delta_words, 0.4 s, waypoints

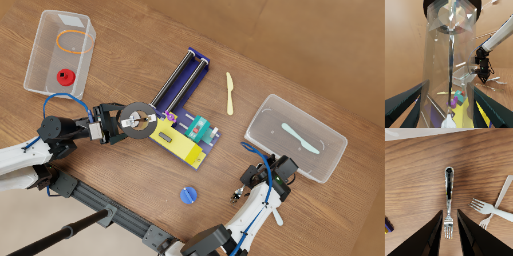R 211 912 -41, 0 100 0, 78 0 -62, 27. L -158 667 130, 98 -18 13, 17 27 -95, 65. Camera 959, 0 99 16, 100 0 0

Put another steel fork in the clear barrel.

R left 12 down 22 near 13 cw 3 tipleft 1 close 1 L tipaway 0 close 40
